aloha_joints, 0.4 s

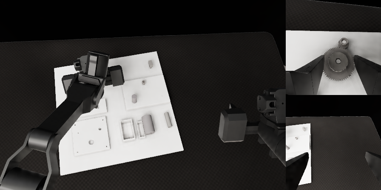R joints 1 69 73 -44 -1 -1, 347 -244 288, 76 3 -64, 4 -100 0, 86. L joints -15 131 94 -13 -19 -20, 569 156 46, 68 16 -72, 22 -97 -1, 46. Camera 146 0 778, 43 -1 -90, -1 -100 1
[-0.260, 2.285, 1.643, -0.222, -0.340, -0.357, 0.53, 0.009, 1.197, 1.271, -0.773, -0.023, -0.018, 1.00]

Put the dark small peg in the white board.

[-0.357, 2.315, 1.829, -0.432, -0.178, -0.174, 0.35, 0.009, 1.197, 1.271, -0.773, -0.023, -0.018, 1.00]
